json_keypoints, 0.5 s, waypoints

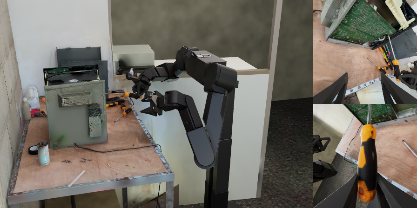R 412 -188 128, 46 78 -43, 41 -61 -68, 27. L 450 86 171, 69 -64 -34, -27 -66 70, 55. Base. Camera 845 1683 783, -26 -90 -34, -96 28 0
{"right": {"points": [357.1, -281.2, 179.6, 402.7, -173.4, 144.3, 421.9, -202.1, 112.6]}, "left": {"points": [366.9, 162.3, 212.5, 439.8, 61.1, 197.5, 459.6, 110.5, 145.4]}, "base": [0.0, 0.0, 0.000]}

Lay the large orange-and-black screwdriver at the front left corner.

{"right": {"points": [364.1, -211.9, 155.3, 411.6, -103.8, 131.9, 420.7, -113.0, 116.6]}, "left": {"points": [359.3, 130.1, 193.2, 429.1, 26.4, 194.7, 450.9, 63.9, 139.8]}}
